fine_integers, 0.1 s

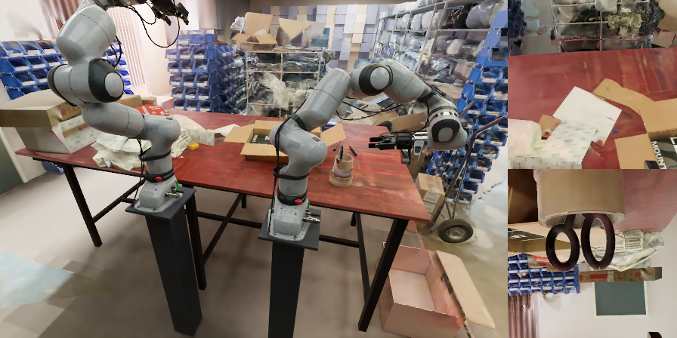R 343 -608 240, 16 96 -22, -98 17 7, 89. L 319 300 727, 79 -5 -61, -6 -100 0, 89. Camera -865 -387 703, 84 24 -48, 27 -96 0
34279,-60772,24032,-11937,15072,10365,8913,31913,30040,72680,27960,-773,13681,8901

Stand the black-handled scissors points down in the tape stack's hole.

34310,-60542,24107,-11923,15057,10325,8960,31923,30030,72677,27959,-750,13653,8908
